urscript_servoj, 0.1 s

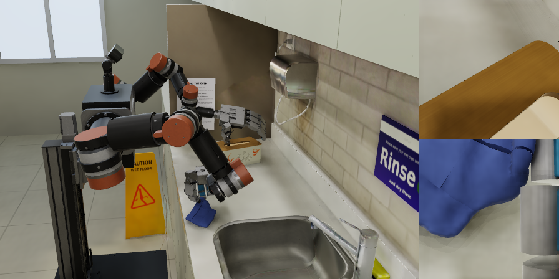R joints 12 72 83 66 -108 -95 29, 337 -303 52, -1 -5 -100, -57 -82 5, 0, tips -98 -74 129, -83 -87 116, -50 -87 90, -26 -103 88. L joints -45 109 -157 79 -55 -68 107, 580 164 126, 5 56 -83, 94 24 22, 144, tips -104 37 147, -158 206 126, -126 221 127, -95 236 126. Camera 173 -1768 840, 13 93 -34, 99 -14 0
servoj([0.2058, 1.2572, 1.4542, 1.1566, -1.8835, -1.6572, 0.5004]) # right
rq_move(255) # right
set_thumb([-0.098, -0.074, 0.129]) # right
set_index([-0.083, -0.087, 0.116]) # right
set_middle([-0.050, -0.087, 0.090]) # right
set_ring([-0.026, -0.103, 0.088]) # right
servoj([-0.7844, 1.9105, -2.7388, 1.3722, -0.9560, -1.1947, 1.8736]) # left
rq_move(1) # left
set_thumb([-0.104, 0.037, 0.147]) # left
set_index([-0.158, 0.206, 0.126]) # left
set_middle([-0.126, 0.221, 0.127]) # left
set_ring([-0.095, 0.236, 0.126]) # left

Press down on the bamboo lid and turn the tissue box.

servoj([0.2332, 1.2781, 1.4786, 1.1819, -1.7969, -1.5734, 0.5937]) # right
servoj([-0.7946, 1.9116, -2.7620, 1.4051, -0.9395, -1.1878, 1.8531]) # left
set_thumb([-0.103, 0.039, 0.146]) # left
